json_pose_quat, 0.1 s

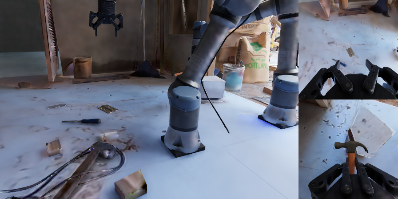R 504 -98 200, 0 0 -100, -97 -23 0, 23. L 369 529 436, 47 2 -88, 0 -100 -3, 87. Camera -551 666 447, 87 -34 -35, -36 -93 0
{"right": {"position": [0.504, -0.098, 0.200], "rotation": [0.002, 0.783, -0.622, 0.001], "gripper": 0.023}, "left": {"position": [0.369, 0.529, 0.436], "rotation": [0.013, -0.970, 0.002, -0.245], "gripper": 0.087}}

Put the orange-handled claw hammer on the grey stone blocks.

{"right": {"position": [0.464, -0.156, 0.188], "rotation": [-0.002, 0.846, -0.533, 0.000], "gripper": 0.000}}
